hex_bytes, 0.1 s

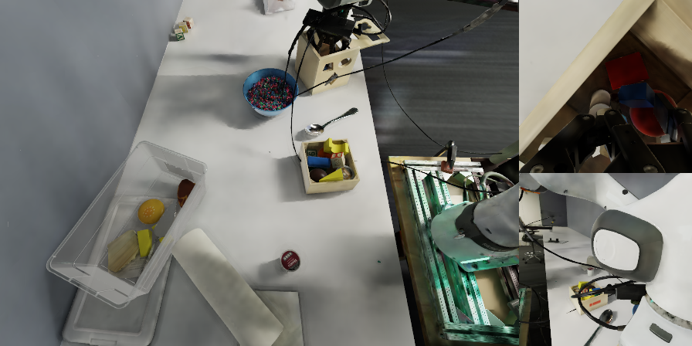R 200 556 701, -3 100 -7, -89 0 46, 38. Camera 627, -2 89 45, 100 2 0

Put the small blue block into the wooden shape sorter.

800800800800800800FFD
